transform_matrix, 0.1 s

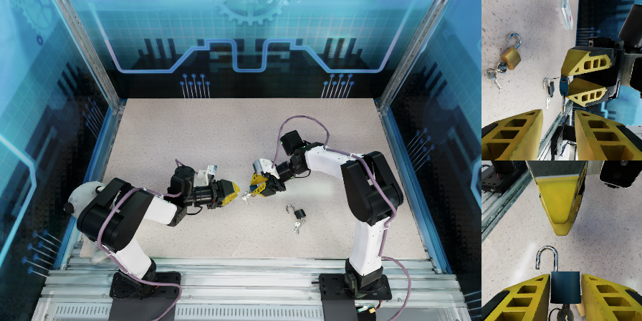R 287 -19 95, -23 83 -51, 97 25 -2, 24. L 264 45 102, 25 -92 -28, 5 -28 96, 26. Camera -166 19 938, 55 1 -83, 1 -100 -1
right matrix: -0.111 0.967 -0.228 0.287 0.498 0.252 0.830 -0.019 0.860 -0.021 -0.510 0.095; gripper: 0.024
left matrix: 0.966 0.047 0.253 0.264 0.255 -0.281 -0.925 0.045 0.027 0.958 -0.284 0.102; gripper: 0.026

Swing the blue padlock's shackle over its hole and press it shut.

right gripper: 0.000
left matrix: 0.970 0.040 0.242 0.265 0.243 -0.275 -0.930 0.029 0.029 0.960 -0.277 0.102
